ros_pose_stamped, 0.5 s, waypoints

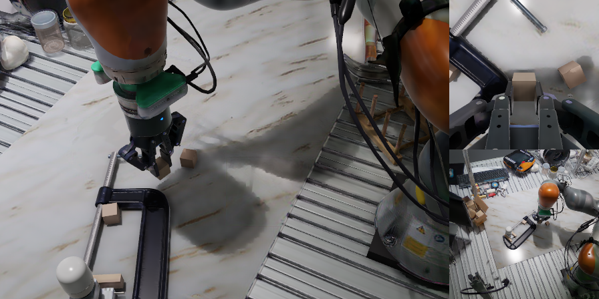R 486 111 61, 0 0 -100, -31 -95 0, 27. Camera 82 549 750, 34 -57 -75, -89 -46 -5
pose: {position: {x: 0.4861, y: 0.1107, z: 0.0608}, orientation: {x: -0.988, y: 0.157, z: 0.000, w: 0.001}}
gripper: {position: 0.0270}

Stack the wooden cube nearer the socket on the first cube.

pose: {position: {x: 0.4666, y: 0.0429, z: 0.0607}, orientation: {x: -0.974, y: 0.228, z: 0.001, w: 0.001}}
gripper: {position: 0.0003}
